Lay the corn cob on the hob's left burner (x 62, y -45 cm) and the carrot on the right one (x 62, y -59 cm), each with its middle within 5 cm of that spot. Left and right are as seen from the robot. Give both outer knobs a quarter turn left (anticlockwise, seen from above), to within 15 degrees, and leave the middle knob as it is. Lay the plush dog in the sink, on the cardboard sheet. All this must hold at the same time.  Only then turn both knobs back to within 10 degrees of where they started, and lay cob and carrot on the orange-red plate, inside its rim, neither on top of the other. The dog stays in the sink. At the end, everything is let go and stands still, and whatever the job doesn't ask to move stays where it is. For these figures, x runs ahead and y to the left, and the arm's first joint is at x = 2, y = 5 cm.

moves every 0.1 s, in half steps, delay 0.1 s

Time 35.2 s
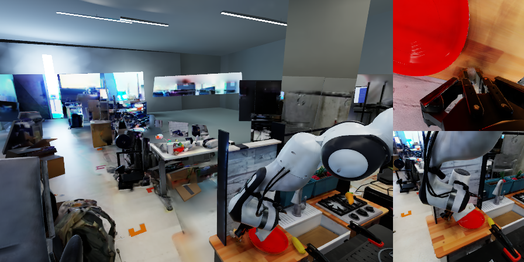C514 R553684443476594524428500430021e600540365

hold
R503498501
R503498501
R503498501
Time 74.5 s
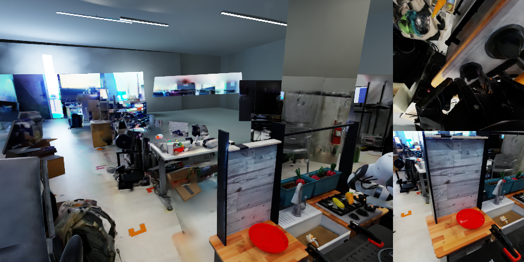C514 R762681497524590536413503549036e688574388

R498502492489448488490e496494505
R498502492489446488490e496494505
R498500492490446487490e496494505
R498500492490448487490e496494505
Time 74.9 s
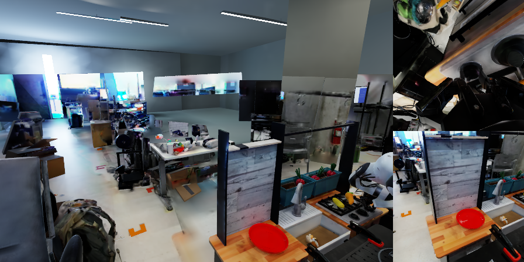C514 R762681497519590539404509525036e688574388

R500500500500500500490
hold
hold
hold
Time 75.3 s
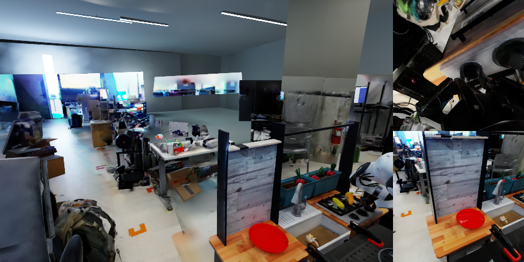C514 R762681497518590540403510521036e688574388

hold
R500500500497498499490e500502500
R499500498496488497490e498500501
R498500497493474492490e498498501
R498498497491458489490e497494504
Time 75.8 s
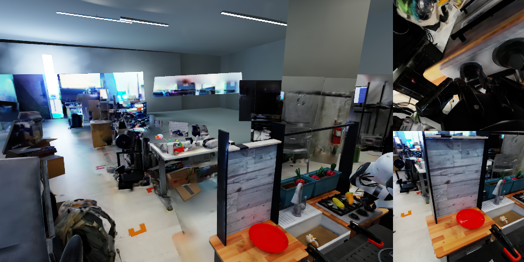C514 R762681497518590540403510520036e688574388

R497496495489450485490e496492505
R497496495489452485490e496492505
R497496495491460489490e494492506
R500500500500500500490
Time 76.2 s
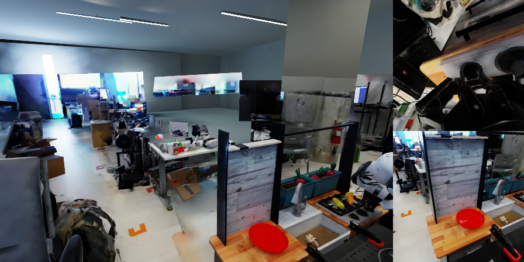C514 R762680497515590542401515503037e688573388

R500500500500500500490
R502506508
R502506508
R502506508e523516485
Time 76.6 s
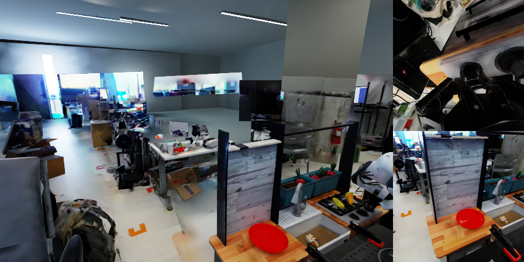C514 R762680497515590541401515503037e688573388

R502506508
R502506508
R502506508
R502506508
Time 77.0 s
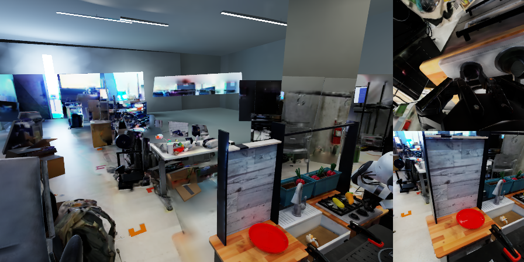C514 R762680497514590540401515502037e689573388

R502506508
R502504508504500500516
R502502508504500500516
R502502508504500500516
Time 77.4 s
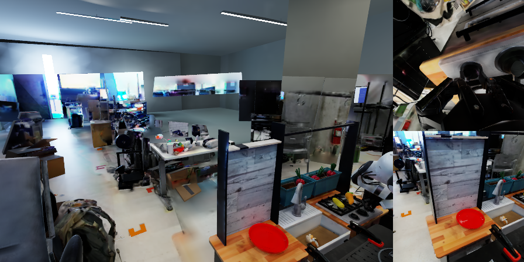C514 R761681497514590540401515502040e689573388

R505500509503500498510
R506496510
R506496510
R502496512
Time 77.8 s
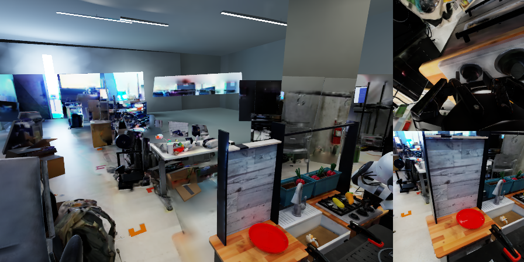C514 R762681496514590540401515502053e690573388

R501498511
R500500509
R500500504
hold
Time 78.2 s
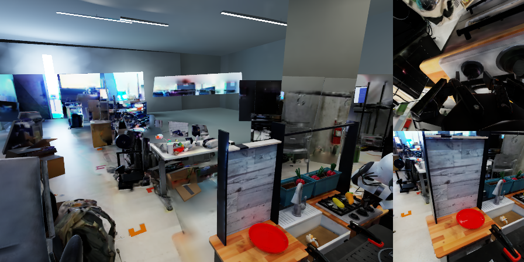C514 R762680498515590542401515502053e690574387

hold
hold
R498500497498506501500e495496503
R498498492497518504500e486492508
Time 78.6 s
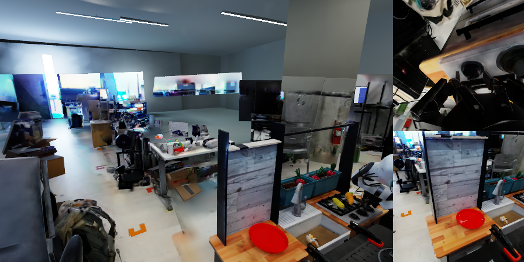C514 R762681498515590542401515503053e691575387

R499496489497528506500e477486513
R498494488496530505500e474484515
R496496489495520503500e474484515
R496496489494512501500
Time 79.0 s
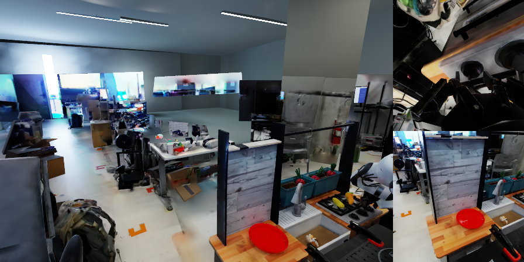C514 R762681498516590541402512513053e690575387

R499496487496506500500
R500498488496504500500
R500496488
R500496491
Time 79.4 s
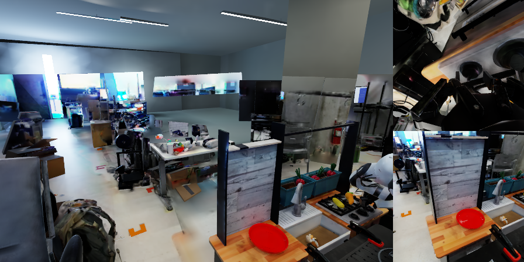C514 R761681497518590540402512517053e689575387

R498496492
R496496493
R497496495
R498494497
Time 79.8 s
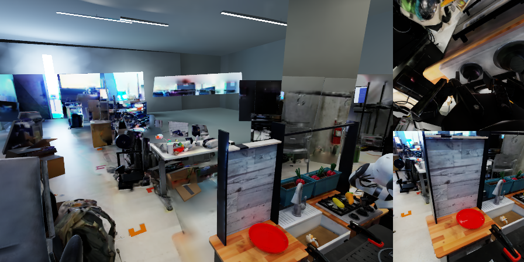C514 R762681496519590538402513518053e688574388

R500494500
R500494500
hold
hold
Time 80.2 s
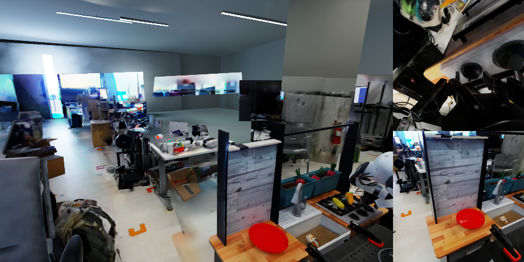C514 R762680496518591538402512519053e687573389

R497504502
R497504502
R497504502
hold
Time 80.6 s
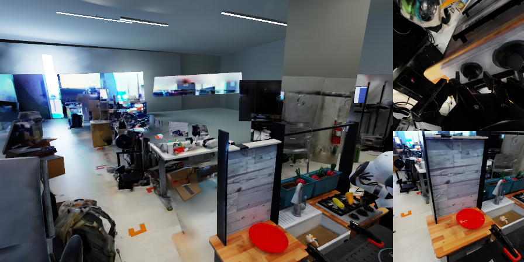C514 R762680496518591538402512518053e687572389

hold
hold
hold
hold
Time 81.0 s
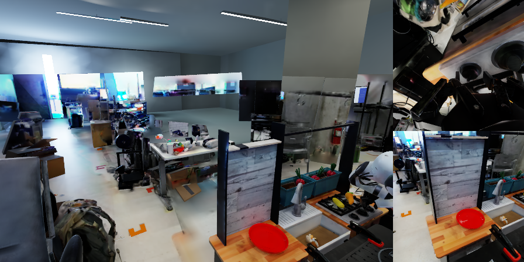C514 R761680496518591538402512517053e687573389

hold
R504500503500500500460
R504500503500500500460
R504500503500500500460
R504500503500500500461
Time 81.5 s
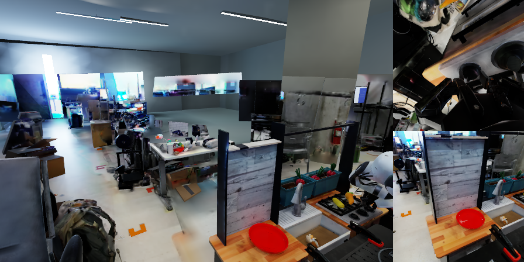C514 R761680496518591538402512517038e687573389

R499500503500500500466
R499500503500500500466
R499500503500500500466
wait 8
R499500503500496500490e502504499
R499500503500486496490e502502499
R499500503498472492490e502502499
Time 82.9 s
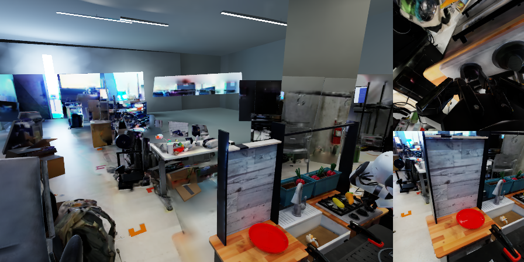C514 R762680496518591538402512517035e687572389

R498500501498458488490e502502499
R498500501498452485490e500502500
R498500501498454485490e498502501
R498502501499464487490e497502499
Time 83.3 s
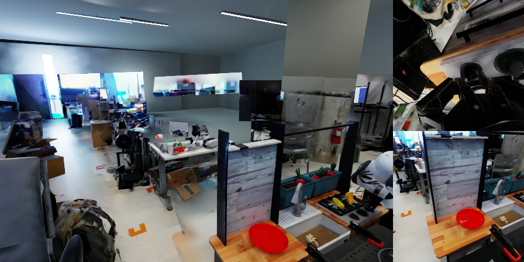C514 R761680496514591540401516499035e688572389

R499502503499478489490e497504499
R499502503499488494490
R499502503500494496490
R501502502500496496490
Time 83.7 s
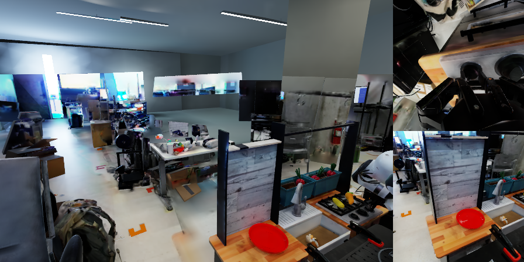C514 R761680496513590541403519488034e688572389

hold
hold
R501500502501498497518
R501500502501498497518
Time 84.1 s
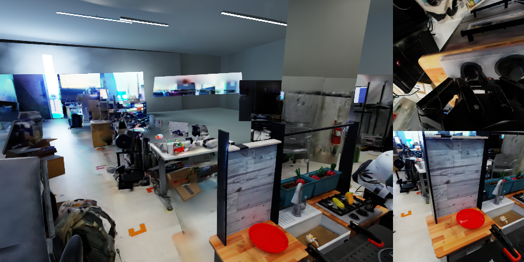C514 R761680496513590541403519487034e688572389

R501500502501498497519
R501500502501498497511
hold
hold
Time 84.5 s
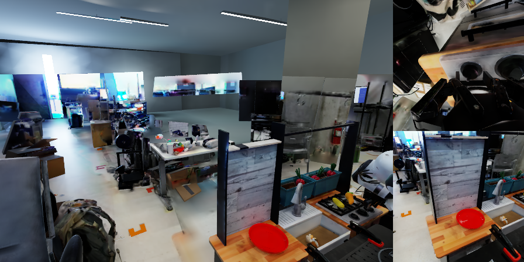C514 R761680496513590541403520486053e688572389

hold
R501500502501500497460
R500500500501500497460
R500500500499500498460
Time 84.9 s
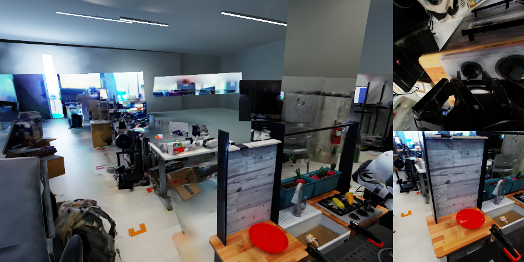C514 R761680496513590542403520486044e687572389

R499500498499500498462
R503500496500502500468
R502498492500502500469e494490506
R500500500500500500471
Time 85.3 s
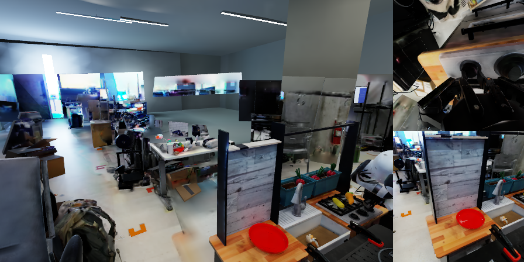C514 R760679497514590542404522484029e687572389

R500500500500500500473
R500500500500500500473
R500500500500500500473
R500500500500500500525
R500500500500500500525
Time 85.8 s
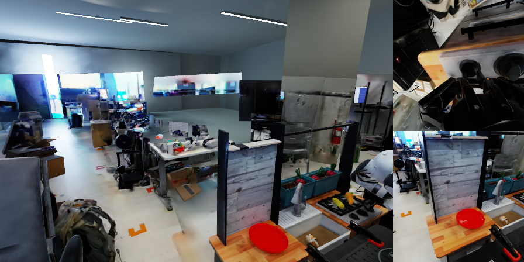C514 R760679497514590542404522484028e686571389

R500500500500500500525
R500500500500500500516
R500500500500500500507
hold
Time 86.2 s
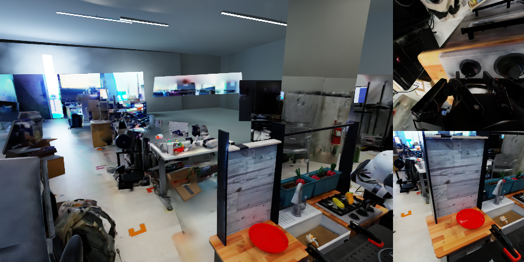C514 R760679497514590542404522485053e686572389

hold
hold
hold
hold
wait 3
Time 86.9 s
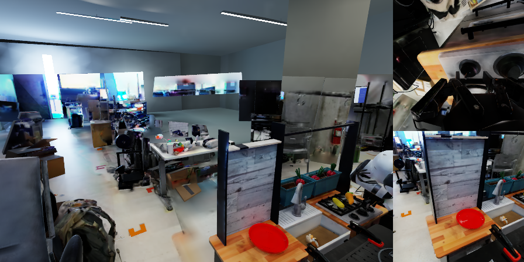C514 R760679497514590542404522484053e686572389

hold
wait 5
R500502500501504502500e502502499
R505508497503510505500e509508495
R510510497506514506500e509510492
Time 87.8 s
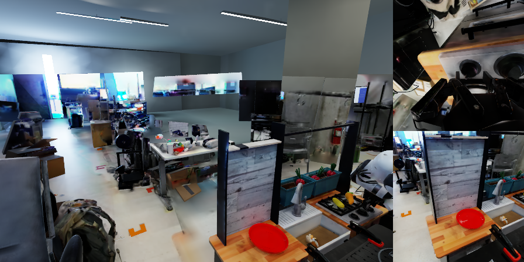C514 R760680497514590542404522484053e686572389

R510508497505512504500e508510493
R506506499502508503500
R500506500
R498506501
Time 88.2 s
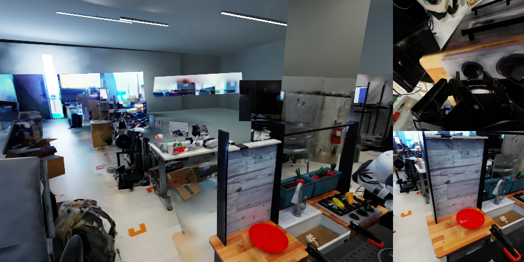C514 R762680496514589543403520489053e688572389

R497508499
R496510497
R498510497
R498508497
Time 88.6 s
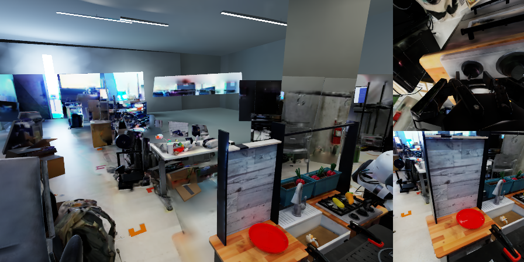C514 R762680497514589543402519491053e688572389

R499506498
hold
hold
hold
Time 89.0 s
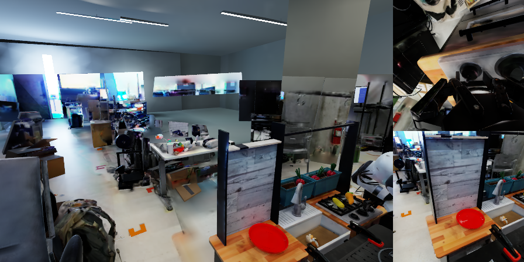C514 R761681496513589543402519491053e688573388

R503498501499500498460
R500498500499500498460
R500500500500500500460
R497500499500500500462
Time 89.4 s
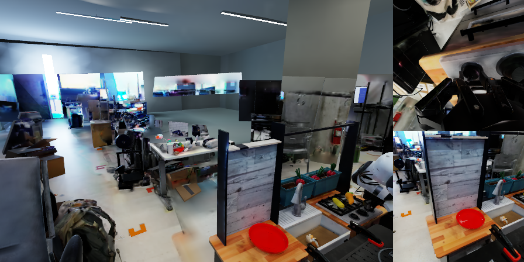C514 R762681497514589543402520491038e688573388

R499500498500500500464
R499500498500500500464
R499500498500500500464
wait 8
Re498498501
R501502497501506502490e498498501
R501502497499512503490e498500501
R501502497499522507490e498500501
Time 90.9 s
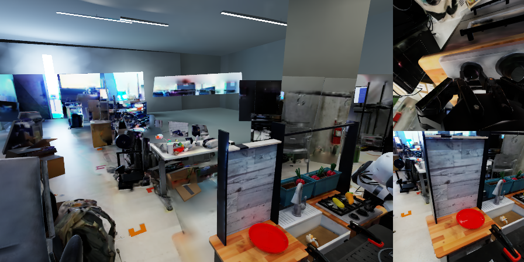C514 R761681497514589543402519492037e688573388

R502504495500530509490e498500501
R502504495500536509490e500500500
R502506495501542511490e500500500
R502506495502546512490e500500500
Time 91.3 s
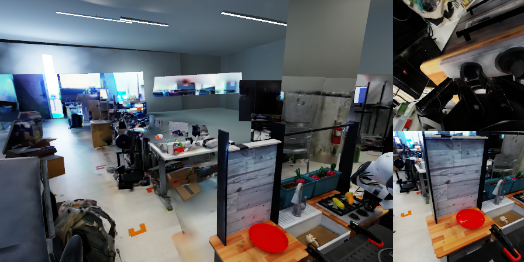C514 R762680497516590540401516505037e688573388

R503506494503550514490e502502499
R503506494505552513490e502502499
R502508495505552513490e502502499
R502508495507552512490e503502498
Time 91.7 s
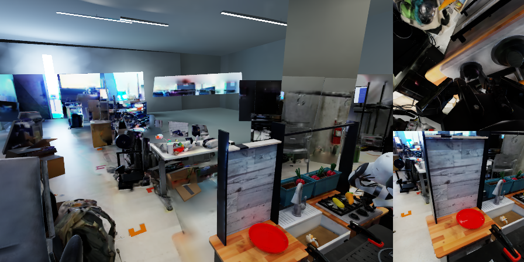C514 R762680496521591536405510529036e688573388

R503508496510550513490e503502498
R501508497510546513490e503502498
R501508497511542512490e505502497
R501508497510536510490e505502497
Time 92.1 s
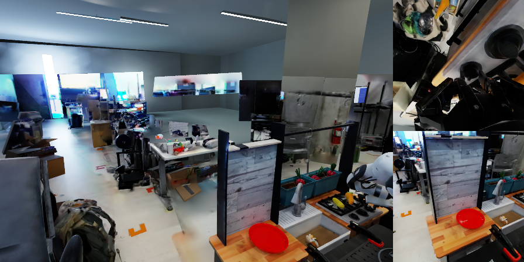C514 R762680496526591533414506550036e688574388

R500506500509530509490e505502497
R500506500508520507490e505502497
R500506500507514505490e505502497
R500506500506508506490
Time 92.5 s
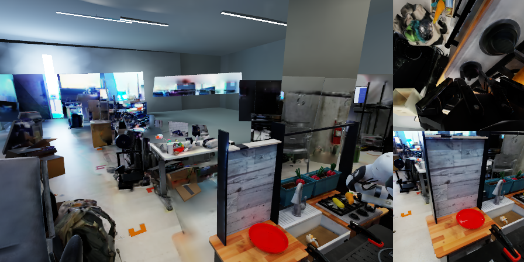C514 R762680496528591532421503561036e688574388

R500506500505506504490
R500506500505504504490
R500506500505502504490
R500506500505502504490
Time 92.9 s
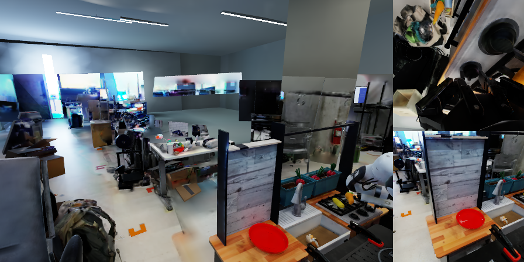C514 R762680496528591531422503563036e688574388

R500506500505502504490
R500506500505502504490
R500506500505502504490
R500506500505502504490
R500506500505502504490
R500506500505502504490
R500506500505502504490
R500506500505502504490
R500506500505504504490e505500497
R500506500506508506490e505500497
R499506498507514508490e505500497
R499506498509522509490e505502497
R499506498509530509490e505502497
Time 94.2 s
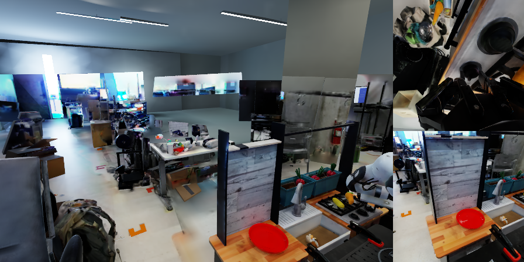C514 R762680496529591531425501566036e688574388

R499508498510538510490e505502497
R497508499510544510490e505502497
R496508497513548511490e505502497
R496508497514550513490e505500497
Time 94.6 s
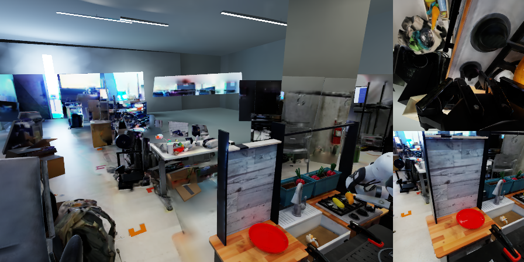C514 R762680496531590529435498576036e688574388

R496508497517550514490e505500497
R496506497517552514490e505500497
R496506497518552511490e505500497
R496506497518550511490e505500497
